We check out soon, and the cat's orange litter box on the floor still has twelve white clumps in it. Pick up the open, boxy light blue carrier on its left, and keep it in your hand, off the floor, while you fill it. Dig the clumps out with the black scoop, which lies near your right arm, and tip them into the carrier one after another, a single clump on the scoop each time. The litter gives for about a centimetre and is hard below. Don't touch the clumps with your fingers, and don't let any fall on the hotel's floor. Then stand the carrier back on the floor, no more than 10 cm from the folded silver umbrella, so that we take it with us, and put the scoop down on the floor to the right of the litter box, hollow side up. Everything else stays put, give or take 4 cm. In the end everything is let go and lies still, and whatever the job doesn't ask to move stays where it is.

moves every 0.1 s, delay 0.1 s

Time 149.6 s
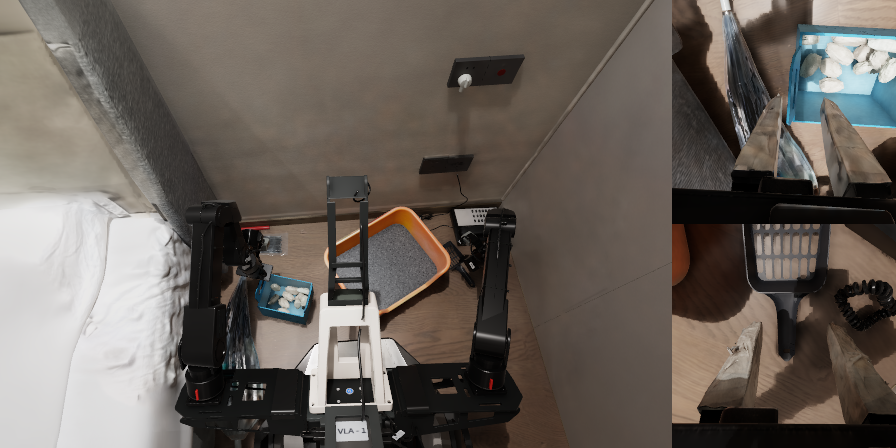C563 R619837383484595527585499553046 L434808361501599515598502478029

L499501498
L499501498
hold
hold
hold
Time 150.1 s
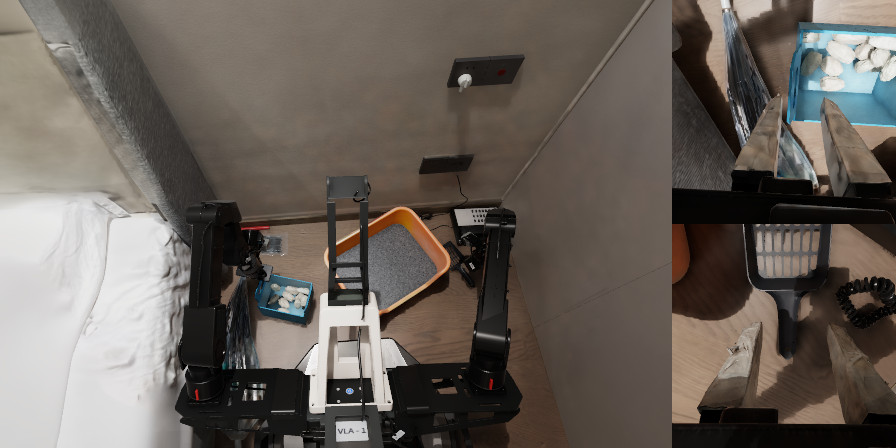C563 R619837383485595526585499553046 L433808360501599514598502478029

hold
hold
hold
hold
hold
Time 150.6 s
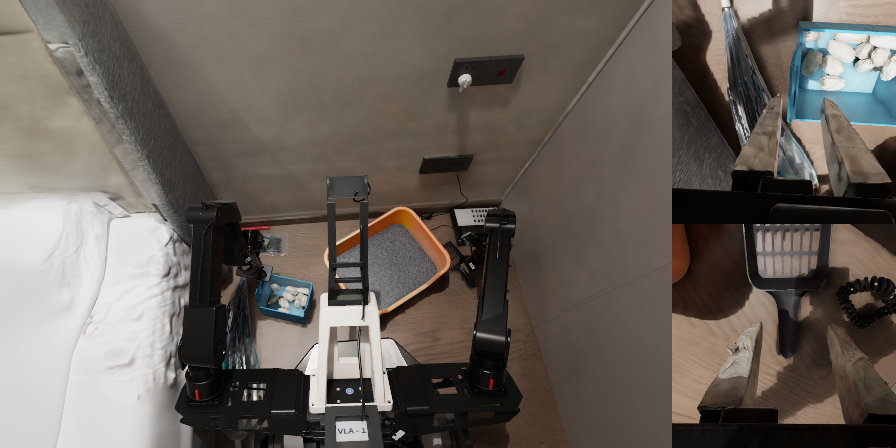C563 R619837383485595526585499553046 L433808360501599514598502478029

hold
hold
hold
hold
hold
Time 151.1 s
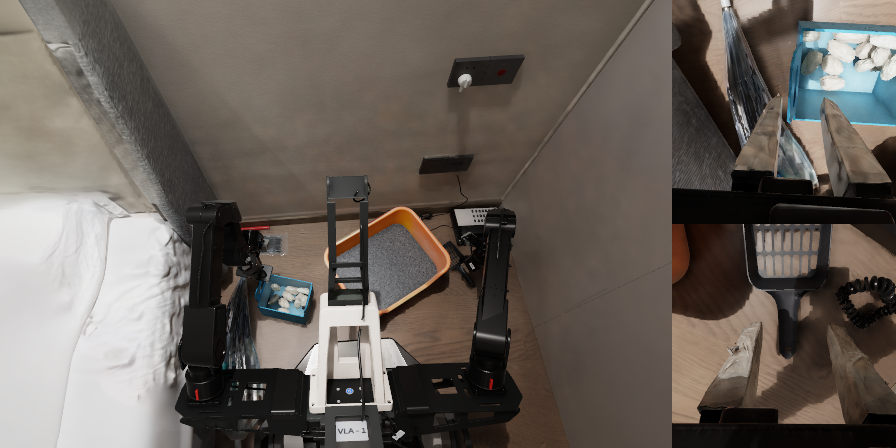C563 R619837383485595526585499553046 L433808360501599514598502478029

done
